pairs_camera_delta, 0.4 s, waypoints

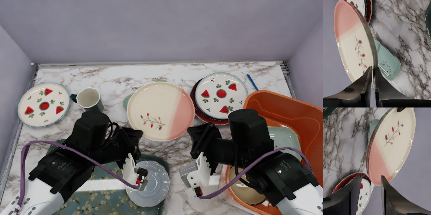R 83 80 576, -73 0 68, -43 -77 -47, 31. L -61 82 602, 75 -1 66, -38 81 45, 6. Camera 772, 0 -45 -89

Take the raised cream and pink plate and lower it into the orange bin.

R: position x=-24 y=-5 z=+35 rotation rx=-2.2 ry=-2.5 rz=+1.4 | L: position x=-1 y=+0 z=+2 rotation rx=-0.3 ry=-0.3 rz=-0.2 grip=-6
